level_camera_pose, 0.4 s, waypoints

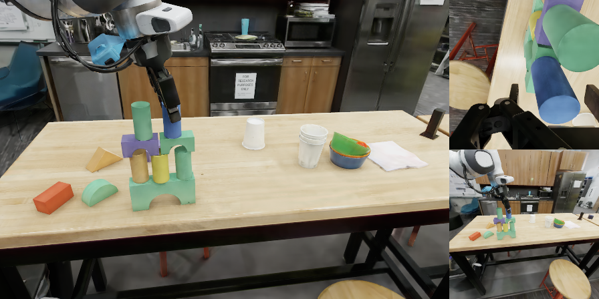R -107 244 580, 21 97 12, -41 -2 91, 72. Camera 487, 1 50 87, 100 -3 0
R473561395521597512459498591072

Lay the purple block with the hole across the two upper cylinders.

R471552393521597512459498591072
